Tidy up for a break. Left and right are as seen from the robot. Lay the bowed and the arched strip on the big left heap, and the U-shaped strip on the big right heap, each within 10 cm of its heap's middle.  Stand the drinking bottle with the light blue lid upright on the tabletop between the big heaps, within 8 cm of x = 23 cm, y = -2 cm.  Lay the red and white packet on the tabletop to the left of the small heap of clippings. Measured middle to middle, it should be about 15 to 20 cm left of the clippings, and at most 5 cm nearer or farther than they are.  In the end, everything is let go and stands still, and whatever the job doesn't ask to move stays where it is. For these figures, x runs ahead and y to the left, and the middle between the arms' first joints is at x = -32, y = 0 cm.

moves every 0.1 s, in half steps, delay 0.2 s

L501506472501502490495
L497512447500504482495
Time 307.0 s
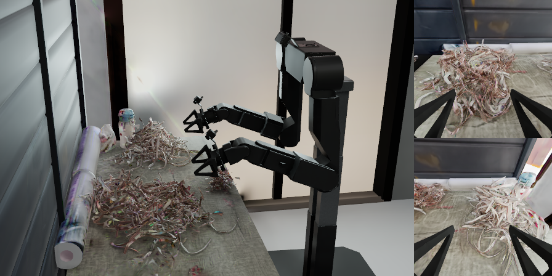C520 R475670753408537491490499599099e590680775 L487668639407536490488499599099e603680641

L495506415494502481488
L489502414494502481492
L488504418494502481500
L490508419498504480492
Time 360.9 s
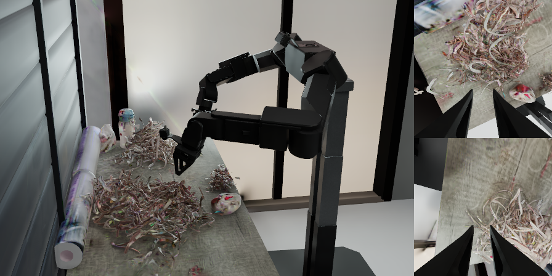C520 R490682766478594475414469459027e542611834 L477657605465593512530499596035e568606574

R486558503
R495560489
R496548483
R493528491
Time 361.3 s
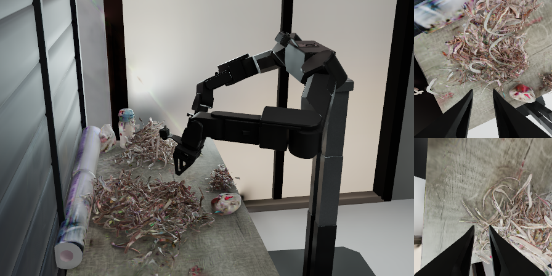C520 R485691772476594478415468457025e542613833 L477657605465593512530499596035e568606574

R494524495
R495524491
R499524490
R499520490
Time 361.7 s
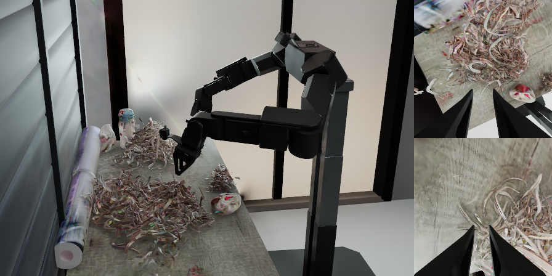C520 R484697770476595478415468457025e539617830 L477657605465593512530499596035e568606574

R499518494
R497516492
R499518490
R499514492e499518492
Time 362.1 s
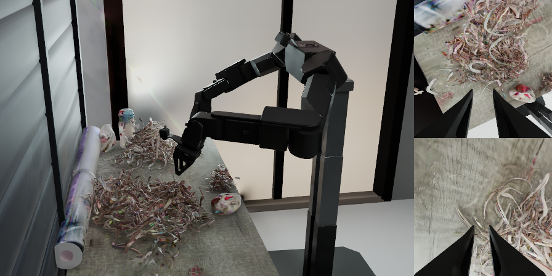C520 R483700770476595478415469457025e538619829 L477657605465593512530499596035e568606574

R501510492
R499502492
R493496493
R493494493
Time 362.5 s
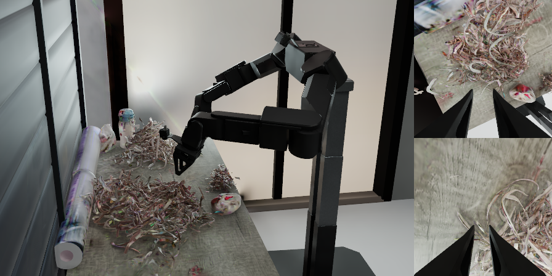C520 R484703769477595478415470457025e538621828 L477657605465593512530499596035e568606574

R493494493
R494496495
R496498498
hold
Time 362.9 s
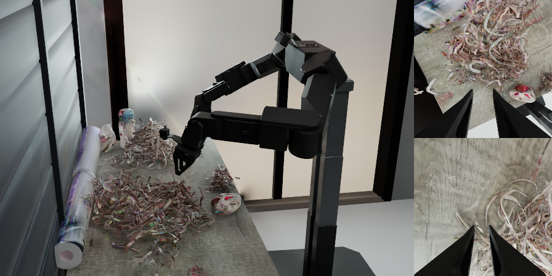C520 R483703769477595478415469457025e538621828 L477657605465593512530499596035e568606574

hold
R491506493498504500500
R483512486498510500500
R487512487498508500500
R497516490
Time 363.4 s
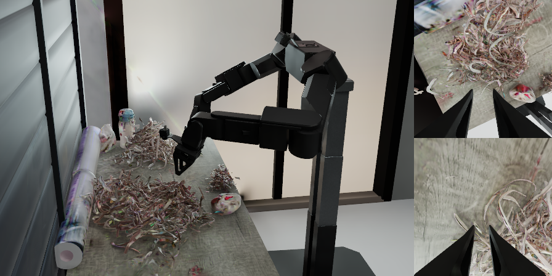C520 R482703768476595478415469458025e538622827 L477657605465593512530499596035e568606574

R502522500
R502524502
R502522496
R504522498
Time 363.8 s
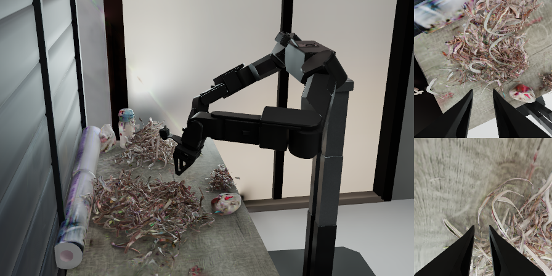C520 R479705766475594477414467461025e536624825 L477657605465593512530499596035e568606574

R508524501
R510524501
R510522501
R508516501
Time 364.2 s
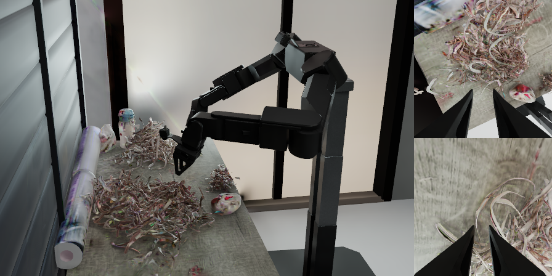C520 R478707765474594477414467461025e535625824 L477657605465593512530499596035e568606574

R510512501
R510510501
R510510501
R510510501
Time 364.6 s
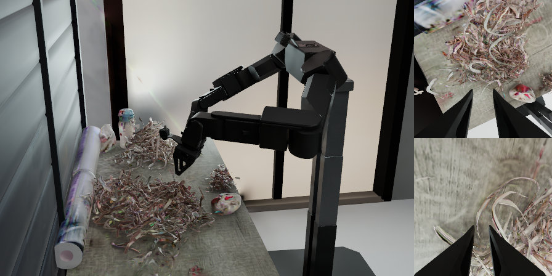C520 R478709765474594477414467461025e535626823 L477657605465593512530499596035e568606574

R510510501
R508508501
R504502500
hold
hold
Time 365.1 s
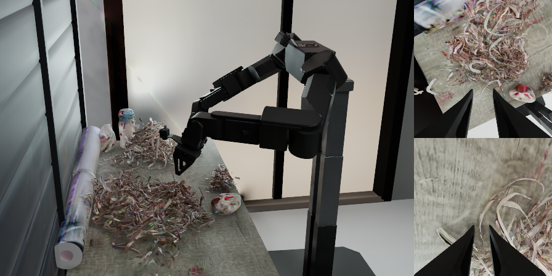C520 R479710765475594477414468461025e535626823 L477657605465593512530499596035e568606574

R500502500
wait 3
R498510500
R498510498
R498506500500502498475
R500502500500502498475
R500498498498502500488
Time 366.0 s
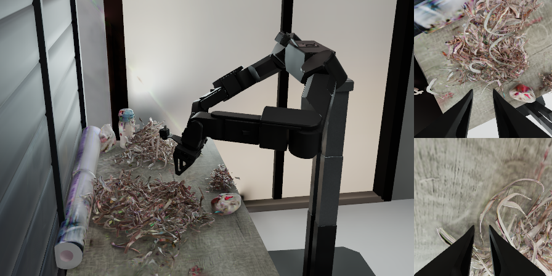C520 R479710765476594477414468461019e535626823 L477657605465593512530499596035e568606574

R500496498
R500496498
R500496498
R500496498
R500498498
hold
R500502498
R500500500
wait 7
R521486496
R541474492
R533436491
